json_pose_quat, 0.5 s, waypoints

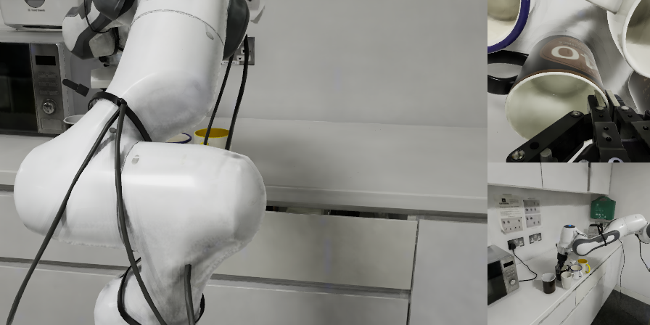R 747 285 86, 22 8 -97, -31 95 0, 6. Camera -537 -186 435, 94 14 -31, 15 -99 0
{"arm": {"position": [0.747, 0.285, 0.086], "rotation": [0.116, -0.158, 0.980, 0.021], "gripper": 0.006}}

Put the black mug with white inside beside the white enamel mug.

{"arm": {"position": [0.753, 0.285, 0.073], "rotation": [0.118, -0.154, 0.981, 0.024], "gripper": 0.028}}
